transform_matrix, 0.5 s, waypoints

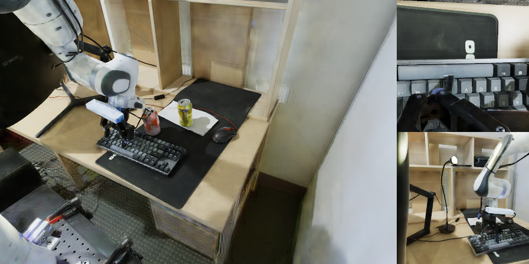R 432 193 39, -36 11 -93, -6 99 14, 88. Camera 83 -451 629, 64 44 -64, 56 -83 -1
matrix: -0.932 -0.063 -0.357 0.432 -0.108 0.989 0.106 0.193 0.347 0.137 -0.928 0.039; gripper: 0.088

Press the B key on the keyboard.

matrix: -0.932 -0.063 -0.358 0.432 -0.108 0.988 0.107 0.193 0.347 0.138 -0.928 0.047
